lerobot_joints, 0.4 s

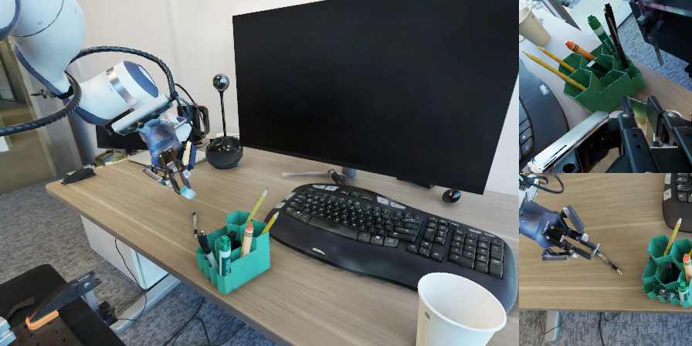R joints 27 62 8 -61 -40 73 -1, 570 165 133, -27 -80 -54, -72 54 -43, 21. Camera 258 -332 388, 70 60 -38, 64 -77 -4
{"j1.pos": 27.0, "j2.pos": 62.2, "j3.pos": 7.6, "j4.pos": -60.6, "j5.pos": -40.2, "j6.pos": 72.6, "j7.pos": -0.7, "grip.pos": 23}

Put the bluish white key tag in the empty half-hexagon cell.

{"j1.pos": 26.4, "j2.pos": 49.0, "j3.pos": 7.0, "j4.pos": -85.3, "j5.pos": -52.7, "j6.pos": 78.6, "j7.pos": -12.8, "grip.pos": 0}
